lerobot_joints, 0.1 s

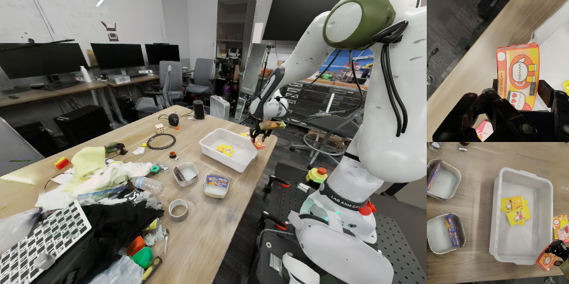R joints -9 19 -28 -140 19 156 -1, 367 -309 124, 0 1 -100, 79 61 0, 57. Camera 276 507 657, 37 -72 -59, -87 -48 3
{"j1.pos": -9.1, "j2.pos": 19.1, "j3.pos": -28.3, "j4.pos": -139.9, "j5.pos": 18.7, "j6.pos": 155.5, "j7.pos": -1.4, "grip.pos": 69}

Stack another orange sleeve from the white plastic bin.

{"j1.pos": -9.0, "j2.pos": 19.1, "j3.pos": -28.4, "j4.pos": -140.0, "j5.pos": 18.5, "j6.pos": 155.7, "j7.pos": -1.3, "grip.pos": 55}
